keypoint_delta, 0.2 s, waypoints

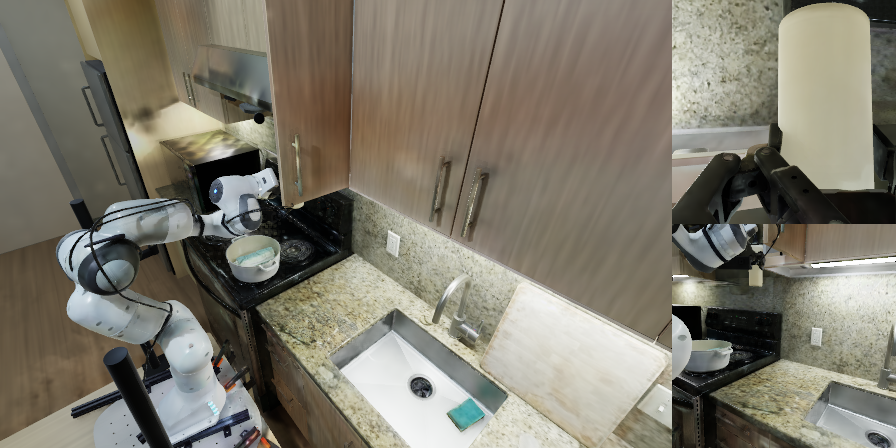R -156 552 1118, 56 33 76, -80 -3 61, 61. Camera 1108, 0 54 84, 100 0 0

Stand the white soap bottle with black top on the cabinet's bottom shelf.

R504396510461506527523511476
